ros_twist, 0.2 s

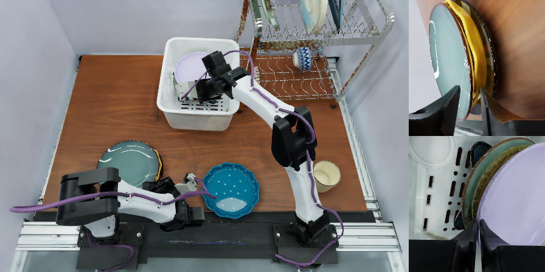R 478 13 124, 36 50 -79, 84 20 51, 4. L 144 192 60, 81 29 -51, -36 -44 -82, 28. Camera -160 19 971, 48 -1 -88, 0 -100 1

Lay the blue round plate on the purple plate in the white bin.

right_twist: {linear: {x: 0.000, y: 0.000, z: 0.000}, angular: {x: 0.00, y: 0.00, z: 0.00}}
right_gripper: {position: 0.000}
left_twist: {linear: {x: -0.001, y: -0.005, z: 0.000}, angular: {x: -0.01, y: 0.00, z: 0.01}}
left_gripper: {position: 0.027}
